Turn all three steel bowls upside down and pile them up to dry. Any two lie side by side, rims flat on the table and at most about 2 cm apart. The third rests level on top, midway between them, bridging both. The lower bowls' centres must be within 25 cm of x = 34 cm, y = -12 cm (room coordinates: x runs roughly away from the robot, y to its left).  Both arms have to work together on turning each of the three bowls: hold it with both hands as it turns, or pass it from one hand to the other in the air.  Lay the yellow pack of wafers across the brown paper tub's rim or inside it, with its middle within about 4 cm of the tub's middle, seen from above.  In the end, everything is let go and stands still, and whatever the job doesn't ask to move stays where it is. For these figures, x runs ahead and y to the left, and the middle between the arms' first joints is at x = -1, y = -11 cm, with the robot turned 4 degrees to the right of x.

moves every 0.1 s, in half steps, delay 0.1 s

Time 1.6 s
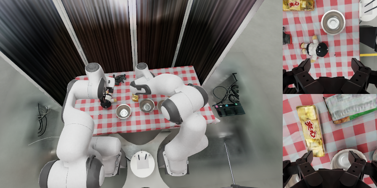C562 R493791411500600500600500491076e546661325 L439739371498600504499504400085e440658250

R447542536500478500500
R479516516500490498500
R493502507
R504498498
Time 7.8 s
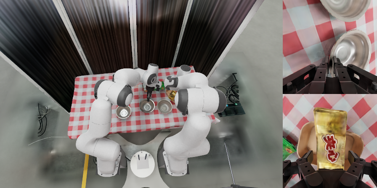C562 R575791412499600500578501437075e566656320 L516809396490589455481454413008e463681347

R502412498 L493464491494498503492
R487428487494506498493 L478420472477494510492
R470452473490510497493 L469392457465490515492
R443452459482516496489 L462392449454486518492
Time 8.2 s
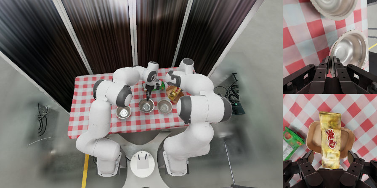C562 R570778408500600495574497433067e565652309 L511792390486578439490438422008e462680346

R430430454478522498494 L464412449454484518492
R428408452476524498489 L464432447450484520492
R429414456476526498493 L468434451452486520492
R429424456474526498488 L470434453452486518492
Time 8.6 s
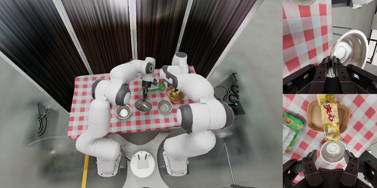C562 R555761398498598478561484422053e563651302 L503778378484550415509415448008e460683349

R429420458472526498493 L470438453452484518492
R429414458472528496489 L468442453452484520492
R429414458472528496494 L468444453452486520492
R429416458472528498489 L470440451452486518492
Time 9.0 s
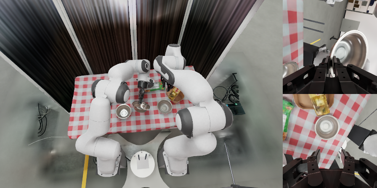C562 R542745390495593463546469417041e562650301 L497767370488520403525406478008e458687353

R429416458472528498493 L468440451452484518492
R429420458472528498495 L473452462463486515492
R425422458472528498500 L480464472473490512492
R420432451472528498500 L495478486488496505492
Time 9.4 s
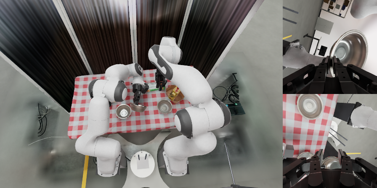C562 R524726379485582445526450418034e561650301 L491758361497490401537407508008e454688355

R418436447474528498500 L501488494
R415464437476526496500
R414484429478524496500 L500496500
R433510438484516497500 L500496500
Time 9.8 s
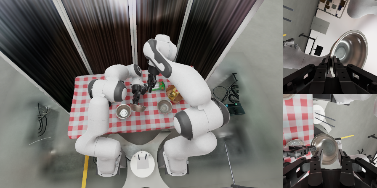C562 R506719365476572435512436424034e560650299 L491757361497490401537407508008e454688354

R454520454492510499500 L500496500
R481514482498506500500
R496506496
R502500504
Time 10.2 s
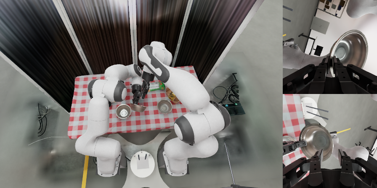C562 R502721361473571434510434425034e560650296 L491757361497490401537407508008e454688354

hold
hold
hold
R497514486502502498500
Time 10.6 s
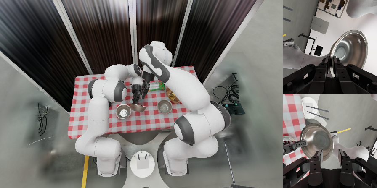C562 R502721361473571435509434425034e560650294 L491757361497490401537407509008e454688354

R490526471506502499500
R486538457508502499500
R482538454508502499500
R487536467
